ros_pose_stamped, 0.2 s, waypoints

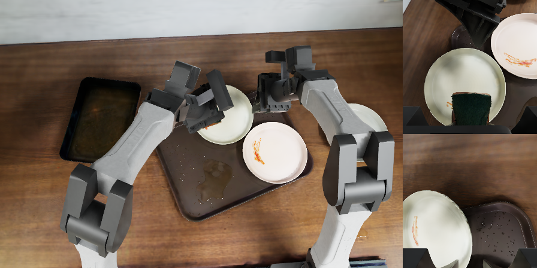R 444 -174 65, 35 38 -86, 11 -93 -36, 35. L 417 -2 109, 26 -56 -78, -96 -27 -13, 41. Camera 50 33 926, 36 -4 -93, -7 -100 1
right_pose: {position: {x: 0.4443, y: -0.1742, z: 0.0654}, orientation: {x: -0.963, y: -0.020, z: -0.187, w: 0.193}}
right_gripper: {position: 0.0352}
left_pose: {position: {x: 0.4168, y: -0.0019, z: 0.1087}, orientation: {x: 0.739, y: -0.588, z: 0.294, w: 0.146}}
left_gripper: {position: 0.0407}

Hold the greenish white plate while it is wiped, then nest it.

right_pose: {position: {x: 0.4437, y: -0.1773, z: 0.0659}, orientation: {x: -0.965, y: -0.011, z: -0.185, w: 0.186}}
right_gripper: {position: 0.0370}
left_pose: {position: {x: 0.4171, y: -0.0017, z: 0.1087}, orientation: {x: 0.738, y: -0.589, z: 0.295, w: 0.146}}
left_gripper: {position: 0.0000}
